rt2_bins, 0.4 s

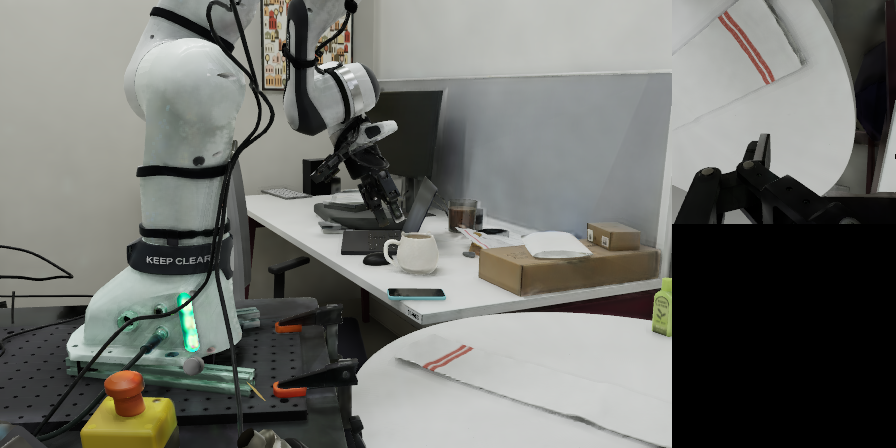R 353 410 227, 39 -22 -89, -15 94 -30, 88. Camera 118 -830 486, 9 98 -20, 100 -10 0

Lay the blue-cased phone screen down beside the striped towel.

0 129 158 105 141 111 128 0
